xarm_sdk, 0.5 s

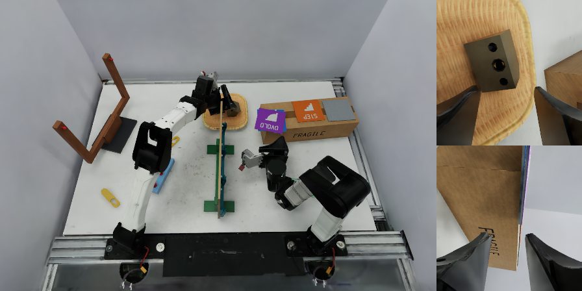R 352 -211 101, 99 -1 -15, 15 -3 99, 35. L 556 -25 64, 57 -57 -60, -15 -78 60, 60. Camera -161 5 959, 51 1 -86, -1 -100 -2
right.set_servo_cartesian([351.9, -211.4, 100.6, 98.8, -1.9, 89.1])
right.set_gripper_position(338)
left.set_servo_cartesian([555.6, -25.3, 63.5, 134.8, -31.9, 17.4])
left.set_gripper_position(574)

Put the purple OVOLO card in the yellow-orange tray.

right.set_servo_cartesian([348.5, -212.0, 107.6, 96.7, -2.2, 90.8])
right.set_gripper_position(335)
left.set_servo_cartesian([557.4, -27.4, 65.2, 134.5, -32.2, 17.4])
